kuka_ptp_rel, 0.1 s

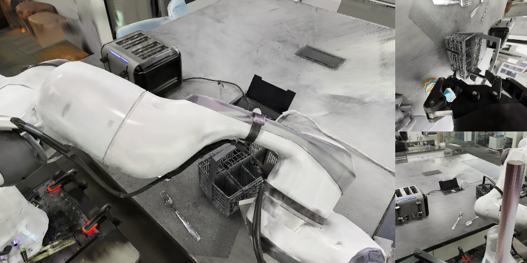R joints -59 43 -6 -74 49 89 -50, 462 -496 181, 49 60 -63, 23 61 76, 84. Camera 67 -619 765, 52 46 -72, 66 -75 0

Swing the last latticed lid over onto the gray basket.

PTP_REL {A1 -1.44, A2 3.37, A3 1.20, A4 2.21, A5 1.72, A6 -1.81, A7 0.26}
GRIP(88.0)
